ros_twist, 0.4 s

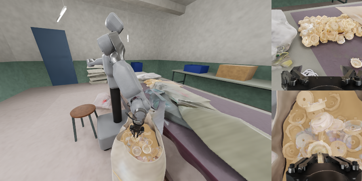R -4 -647 -54, -1 20 -98, 88 -47 -10, 10. L 297 425 228, 72 -36 -59, -42 -91 4, 88. Camera -176 -1035 471, 38 85 -37, 91 -40 1

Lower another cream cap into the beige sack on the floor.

right_twist: {linear: {x: -0.002, y: 0.001, z: -0.055}, angular: {x: 0.00, y: 0.00, z: 0.00}}
right_gripper: {position: 0.005}
left_twist: {linear: {x: 0.000, y: 0.000, z: 0.000}, angular: {x: 0.00, y: 0.00, z: 0.00}}
left_gripper: {position: 0.088}
